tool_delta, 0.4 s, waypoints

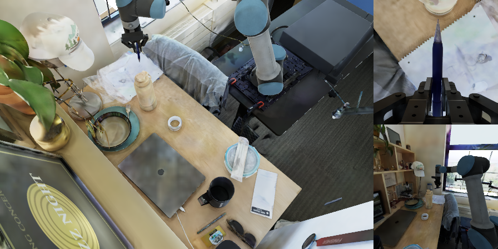R -242 939 894, 1 100 0, -98 1 -19, 11. Camera 1208, 0 89 46, 100 0 0

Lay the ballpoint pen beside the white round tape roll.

R652401467499500541489
